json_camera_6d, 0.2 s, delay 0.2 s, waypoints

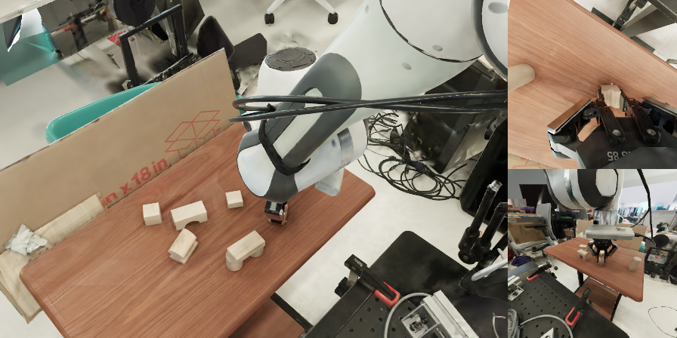R 47 79 883, 0 66 75, -26 72 -64, 29. Camera 736, 0 -66 -75
{"arm": {"position": [0.047, 0.079, 0.883], "rotation": [0.965, 0.197, -0.171, -0.261, 0.722, -0.641], "gripper": 0.029}}

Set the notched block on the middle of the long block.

{"arm": {"position": [0.046, 0.064, 0.863], "rotation": [0.965, 0.196, -0.174, -0.262, 0.723, -0.639], "gripper": 0.000}}
